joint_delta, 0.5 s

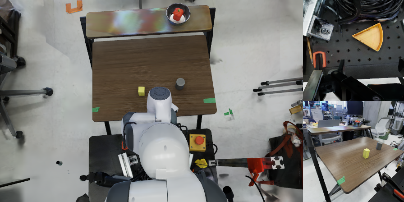R joints 2 0 -5 -159 0 140 -2, 286 -10 83, -34 1 -94, 0 100 1, 89. Camera 159 16 1158, 28 0 -96, -3 -100 0

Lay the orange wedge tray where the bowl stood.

R501494501470506520528499
